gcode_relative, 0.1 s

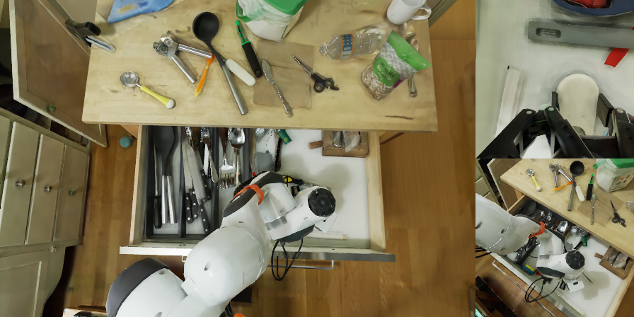R 469 -390 36, -2 2 -100, 97 25 -1, 49. Camera 412 -212 1127, 19 2 -98, 10 -100 0

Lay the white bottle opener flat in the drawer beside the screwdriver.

G91 G1 X0.9 Y-0.8 Z-1.0 A0.1 B-0.1 C0.0 S9.3
